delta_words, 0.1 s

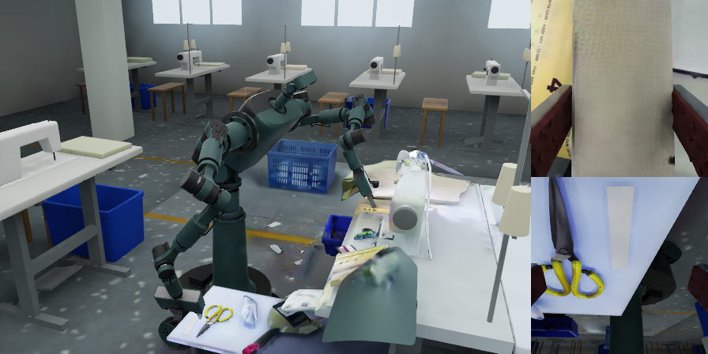R -270 995 1350, 10 88 46, -98 0 22, 86. L 432 741 1735, 46 89 -6, -13 0 -99, 48. Base. Head 5 60. Camera 806, 0 34 94, 100 0 0

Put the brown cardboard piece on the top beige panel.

R right 0 tipaway 0 open 1 L right 1 up 3 away 3 tipaway 0 close 13 B500500500 E499500
